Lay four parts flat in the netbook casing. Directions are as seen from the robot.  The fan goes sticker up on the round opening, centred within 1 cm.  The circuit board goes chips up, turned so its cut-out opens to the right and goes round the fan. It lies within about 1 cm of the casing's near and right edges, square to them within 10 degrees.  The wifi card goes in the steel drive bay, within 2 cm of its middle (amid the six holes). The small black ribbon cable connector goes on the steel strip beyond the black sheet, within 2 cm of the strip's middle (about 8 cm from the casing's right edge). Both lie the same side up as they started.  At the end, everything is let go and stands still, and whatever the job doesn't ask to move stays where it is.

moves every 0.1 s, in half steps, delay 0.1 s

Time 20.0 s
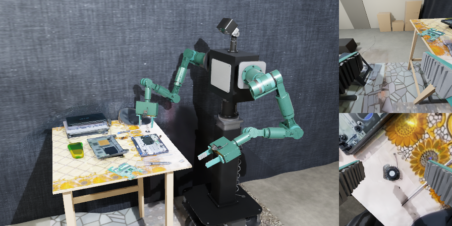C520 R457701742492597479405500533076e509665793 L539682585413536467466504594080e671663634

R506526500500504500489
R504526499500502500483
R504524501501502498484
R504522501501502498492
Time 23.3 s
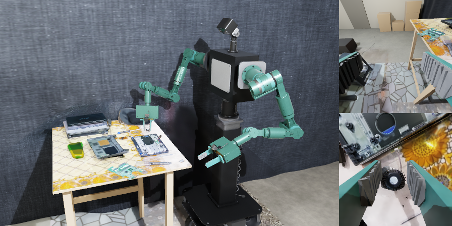C520 R460704733498598478401500512033e508662790 L539682585413536467466504594080e671663634

R502500471500478500500
R502498477500484500500
R502498477500484500500
R501500473500480500500
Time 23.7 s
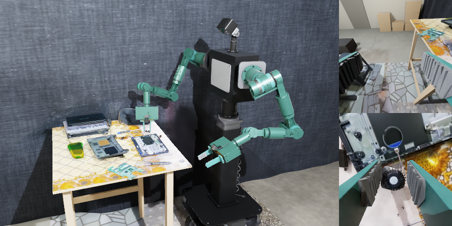C520 R460704728501598478400500498033e505659788 L539682585413536467466504594080e671663634

R502500471500478500500
R502498477500484500500
R503498475499484502500
R501500473499480502500
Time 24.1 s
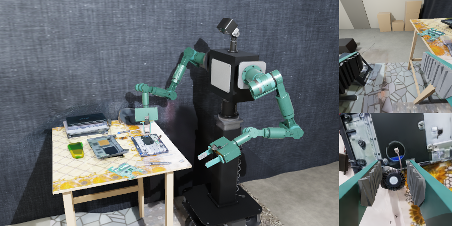C520 R461705723503598479401500484033e502656785 L539682585413536467466504594080e671663634

R502500471500480500500
R502498477500484500500
R501504479498486499500
R502512477498484499500
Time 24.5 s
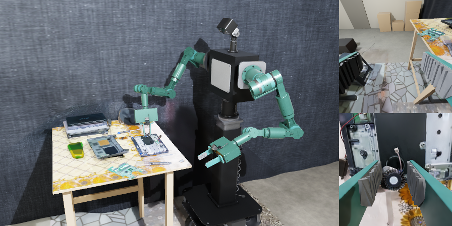C520 R461705718506598479404500471033e500652783 L539682585413536467466504594080e671663634

R501508485500490500500
R501506496
R500512500
R500508500
